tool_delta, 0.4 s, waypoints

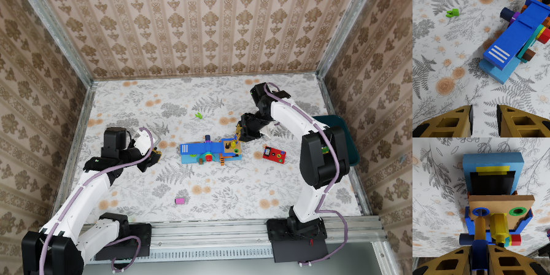R 104 821 471, -51 86 -2, 5 1 -100, 13. L -199 789 393, 54 67 51, 69 -1 -72, 21. Camera 939, -2 87 49, 100 2 0

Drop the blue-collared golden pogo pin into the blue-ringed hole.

R502499505499499500497 L500500500500500501499
